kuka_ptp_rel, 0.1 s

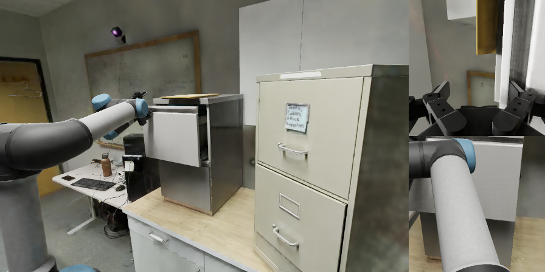R joints -158 -85 78 -18 110 -100, 606 303 675, 91 1 41, 41 0 -91, 85. Camera -183 -561 739, 81 54 -23, 54 -84 -4

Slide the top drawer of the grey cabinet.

PTP_REL {A1 0.29, A2 -0.65, A3 0.68, A4 -0.08, A5 0.26, A6 -0.14}
